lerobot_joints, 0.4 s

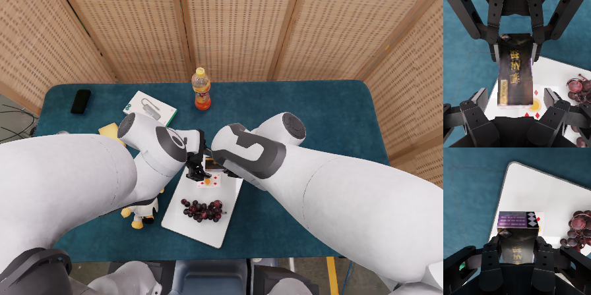R joints 3 6 23 -146 50 152 21, 404 -10 111, -3 42 -91, -100 -8 0, 38. L joints -17 4 -1 -150 -70 147 84, 399 53 107, 2 -55 -83, -100 -8 3, 76. Camera 169 -7 878, 35 3 -93, 10 -100 1
{"right_j1.pos": 3.2, "right_j2.pos": 6.2, "right_j3.pos": 22.6, "right_j4.pos": -146.3, "right_j5.pos": 49.9, "right_j6.pos": 152.3, "right_j7.pos": 21.1, "right_grip.pos": 45, "left_j1.pos": -17.2, "left_j2.pos": 4.1, "left_j3.pos": -1.1, "left_j4.pos": -149.9, "left_j5.pos": -69.9, "left_j6.pos": 146.5, "left_j7.pos": 84.4, "left_grip.pos": 89}

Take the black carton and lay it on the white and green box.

{"right_j1.pos": 3.1, "right_j2.pos": 5.8, "right_j3.pos": 22.7, "right_j4.pos": -146.5, "right_j5.pos": 49.9, "right_j6.pos": 151.9, "right_j7.pos": 21.2, "right_grip.pos": 0, "left_j1.pos": -17.3, "left_j2.pos": 3.5, "left_j3.pos": -1.6, "left_j4.pos": -150.4, "left_j5.pos": -73.2, "left_j6.pos": 146.7, "left_j7.pos": 87.3, "left_grip.pos": 90}
